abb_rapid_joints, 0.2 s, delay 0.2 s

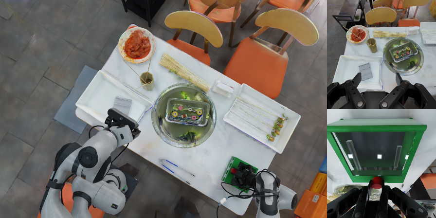R joints -11 7 -5 -143 45 128 35, 417 -276 95, -3 57 -82, -100 -7 -1, 27. L joints 3 -64 6 -160 4 124 6, 350 331 402, 48 1 -88, 0 -100 -1, 90. Camera 352 144 1475, 12 8 -99, 52 -85 0
T_ROB_R: MoveAbsJ [-10.6,7.0,-4.8,-143.2,45.1,127.5,35.2], vmax, fine, tool0;
T_ROB_R: g_MoveTo 27.2;
T_ROB_L: MoveAbsJ [2.9,-63.8,6.0,-159.9,3.7,124.3,5.6], vmax, fine, tool0;
T_ROB_L: g_MoveTo 89.6;

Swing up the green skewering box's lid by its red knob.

T_ROB_R: MoveAbsJ [-13.4,5.2,-7.1,-140.0,43.1,118.0,35.3], vmax, fine, tool0;
T_ROB_R: g_MoveTo 25.2;
